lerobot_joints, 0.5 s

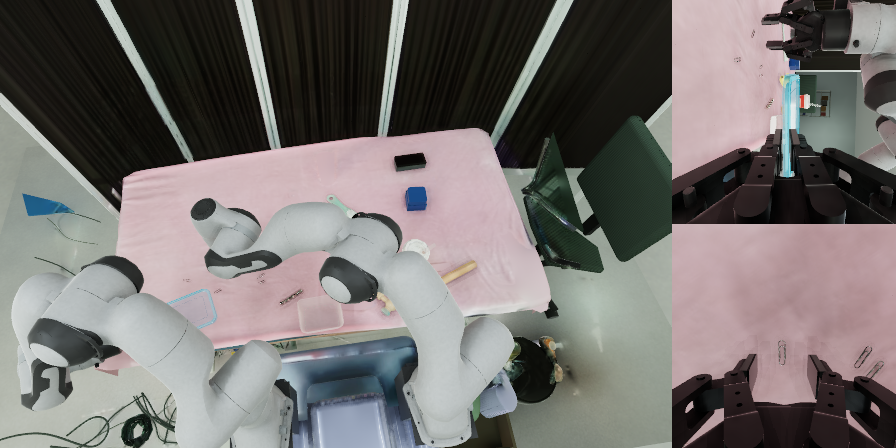R joints 36 50 21 -83 -21 129 51, 447 315 44, 1 -1 -100, -54 -84 0, 44. L joints 44 41 30 -115 -45 66 40, 235 513 113, 30 -94 -16, 5 -15 99, 7. Camera -114 18 1243, 48 -3 -88, -11 -99 -2
{"right_j1.pos": 35.6, "right_j2.pos": 49.7, "right_j3.pos": 20.5, "right_j4.pos": -82.8, "right_j5.pos": -20.6, "right_j6.pos": 128.6, "right_j7.pos": 50.6, "right_grip.pos": 52, "left_j1.pos": 44.3, "left_j2.pos": 41.4, "left_j3.pos": 30.4, "left_j4.pos": -114.8, "left_j5.pos": -44.7, "left_j6.pos": 65.9, "left_j7.pos": 40.5, "left_grip.pos": 8}

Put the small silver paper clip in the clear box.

{"right_j1.pos": 35.1, "right_j2.pos": 49.4, "right_j3.pos": 21.2, "right_j4.pos": -83.3, "right_j5.pos": -19.9, "right_j6.pos": 128.7, "right_j7.pos": 50.4, "right_grip.pos": 52, "left_j1.pos": 44.3, "left_j2.pos": 41.4, "left_j3.pos": 30.4, "left_j4.pos": -114.8, "left_j5.pos": -44.7, "left_j6.pos": 65.9, "left_j7.pos": 40.5, "left_grip.pos": 0}
